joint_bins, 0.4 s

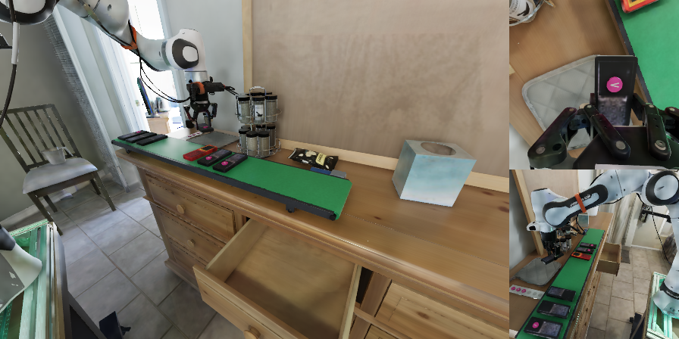R joints -2 31 21 -88 -13 115 -54, 664 174 100, -2 -2 -100, -97 22 2, 53. Camera 250 -611 335, 59 66 -47, 73 -68 -4

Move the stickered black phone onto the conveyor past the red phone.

124 98 118 87 142 143 170 37
